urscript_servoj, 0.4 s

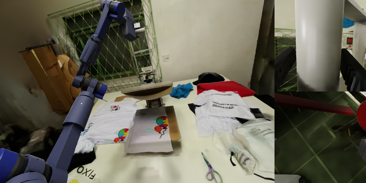R joints -94 78 99 -104 20 47 -8, 490 -414 -101, 61 1 -80, 0 -100 -1, 82. L joints -41 54 -30 -51 -45 82 56, 756 706 754, 81 33 -48, -39 -32 -86, 45. Base. Head 48 31. Camera 149 40 776, 54 73 -42, 71 -66 -22
servoj([-1.6417, 1.3650, 1.7334, -1.8116, 0.3500, 0.8277, -0.1406]) # right
rq_move(0) # right
servoj([-0.7075, 0.9398, -0.5194, -0.8974, -0.7774, 1.4301, 0.9773]) # left
rq_move(114) # left
set_base([0.000, 0.000, 0.0000])
set_head([0.8372, 0.5410])

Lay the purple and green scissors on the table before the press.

servoj([-0.7396, 0.9248, -0.5303, -0.9783, -0.7788, 1.5190, 0.9565]) # left
rq_move(113) # left
set_base([0.000, 0.000, -0.0002])
set_head([0.8347, 0.5421])
